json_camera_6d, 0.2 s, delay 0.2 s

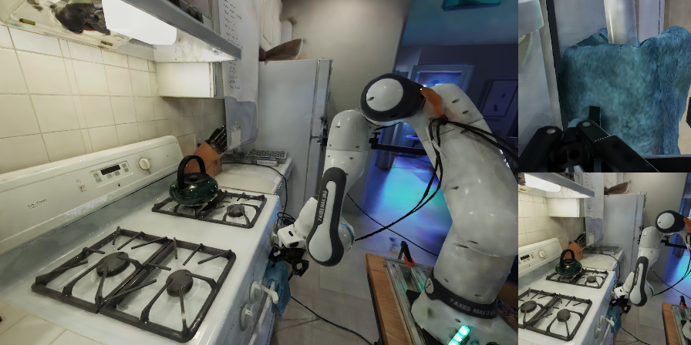R 80 376 774, -37 85 38, 88 45 -15, 68. Camera 451, 4 -94 -33
{"arm": {"position": [0.080, 0.376, 0.774], "rotation": [0.299, -0.284, 0.911, 0.881, 0.450, -0.149], "gripper": 0.068}}

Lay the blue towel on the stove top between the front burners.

{"arm": {"position": [0.078, 0.379, 0.778], "rotation": [0.274, -0.313, 0.909, 0.885, 0.452, -0.111], "gripper": 0.068}}
